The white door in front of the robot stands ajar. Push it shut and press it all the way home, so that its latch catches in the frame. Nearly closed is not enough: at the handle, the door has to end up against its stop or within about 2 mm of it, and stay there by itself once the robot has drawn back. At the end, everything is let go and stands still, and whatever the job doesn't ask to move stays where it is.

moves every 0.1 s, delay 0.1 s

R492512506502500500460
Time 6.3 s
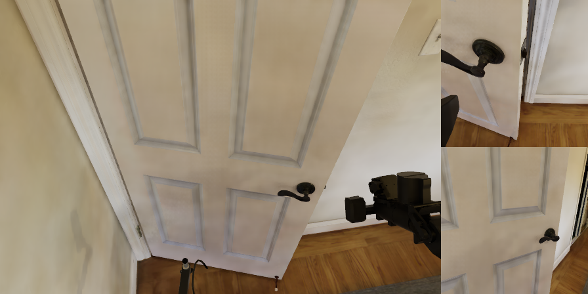C545 R602666366486565575598499519087

R485525511504500501460
R477539517506500501460
R473545520508501501460
R469550523509501501472
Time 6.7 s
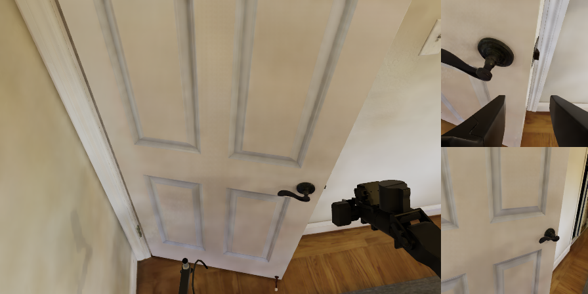C545 R595677371485560579598498519022

R468552523509501502483
R469550522509501501500
R471546521508501501500
R477537517507501501500
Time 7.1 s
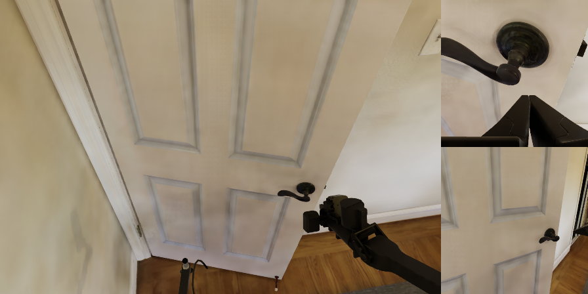C545 R583698380486550586598497518000

R483529513505500501500
R491515507
R497504503
hold
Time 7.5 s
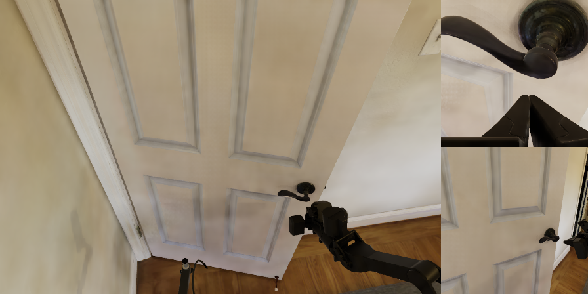C545 R577707384485544588598497518000

hold
R501501508
R504501516
R504502518
R503502516
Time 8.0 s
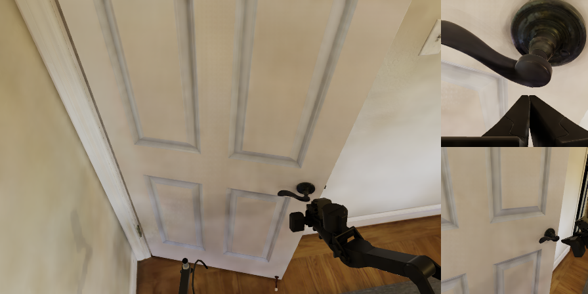C545 R578708388486544588598497517000

R503500516
R503499516501500500500
R505499521
R505499525502501500500
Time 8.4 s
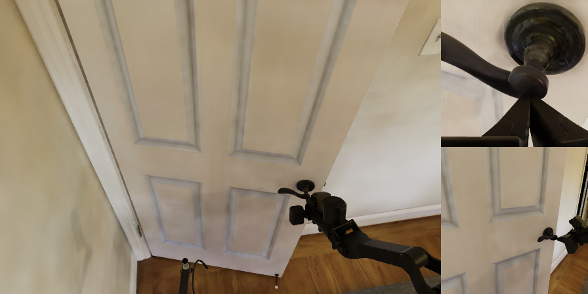C545 R579708394486544589598497517000

R506498532
R506499536502501501500
R506497541
R506497543502501501500
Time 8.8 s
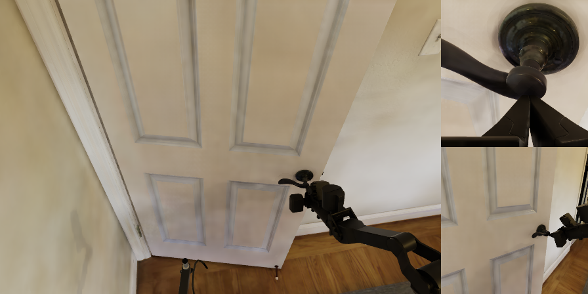C545 R582708407487542590599497516000

R504497544
R503497544503501500500
R502496542
R502497539502500500500
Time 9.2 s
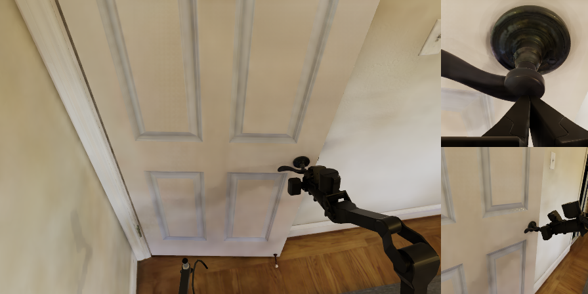C545 R583708425488540591599498514000

R501496536502500501500
R499498534502501500500
R499498530
R499498527501501500500
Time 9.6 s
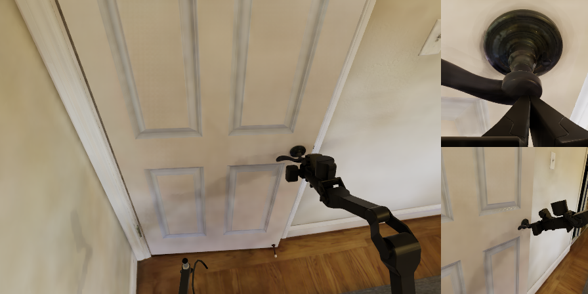C545 R583708439489538592599498513000

R500498523
R499498521501500500500
R499498517
R499499515501500501500
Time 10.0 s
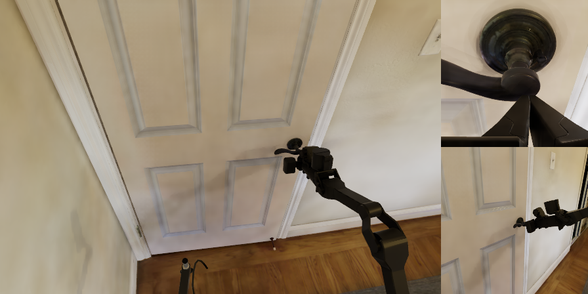C545 R583707448490537592599497512000

R500499511
R499500508
R499499506
R499498504
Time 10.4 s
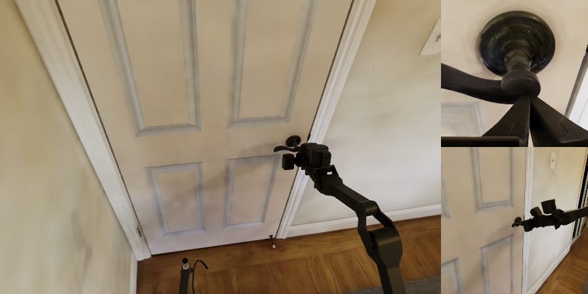C545 R583707452490536593599497512000

R500500502
hold
hold
hold
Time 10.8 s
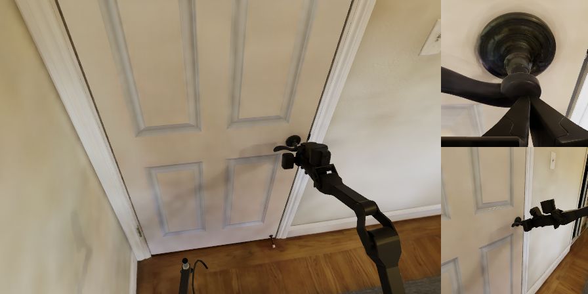C545 R583707453490536593599498512000

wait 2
R500500502
R498500504
R498500505
R500500504
R500500503
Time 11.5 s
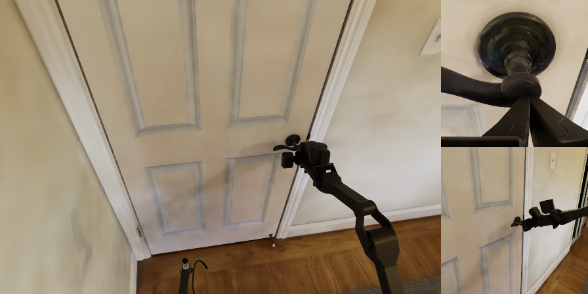C545 R582707455490536593599498512000

R499500502
hold
hold
hold
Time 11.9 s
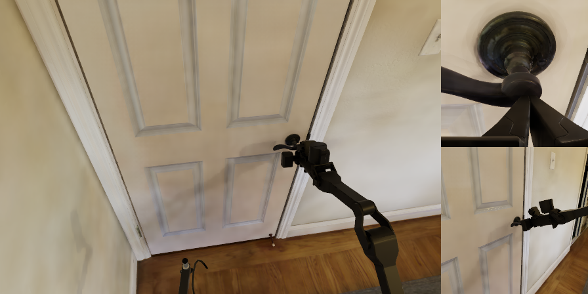C545 R582707455490536593599497512000

hold
R500500499
R501500497
R502500488501500500540
R503499481501500500540
R505497471500500500540
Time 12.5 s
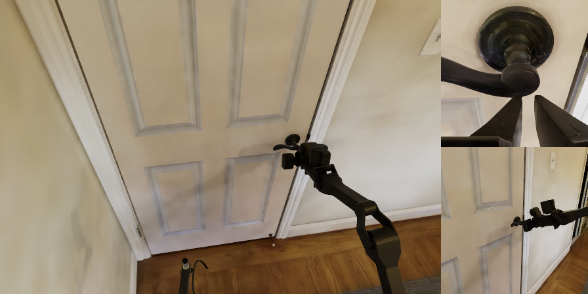C545 R583708453489536593599498512008

R506494464500500500540
R506492461500500500538
R506490462500500500527
R506491470500500500505
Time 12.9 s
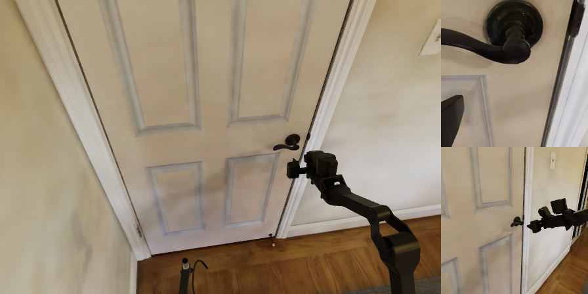C545 R585704438489536593599498513084

R504492477
R503496488
R500498496
hold
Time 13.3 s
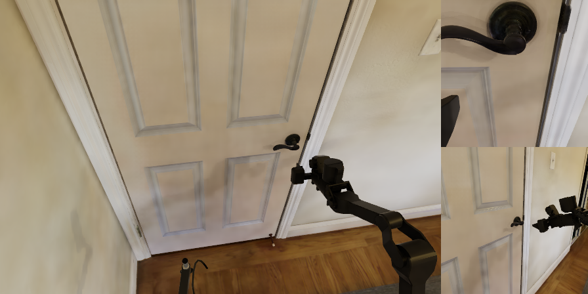C545 R586701431489535593599498513086

hold
hold
hold
hold
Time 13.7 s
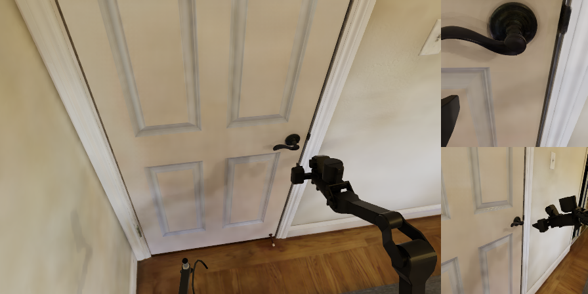C545 R586701431489535593599498513086

hold
hold
hold
hold
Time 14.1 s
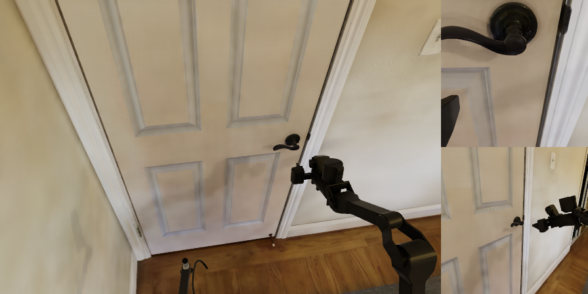C545 R586701431489535593599498513086

hold
hold
hold
hold
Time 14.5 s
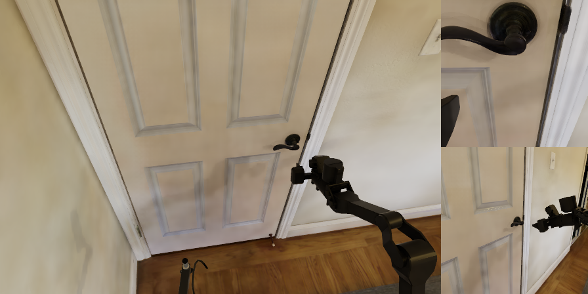C545 R586701431489535593599498513086

done
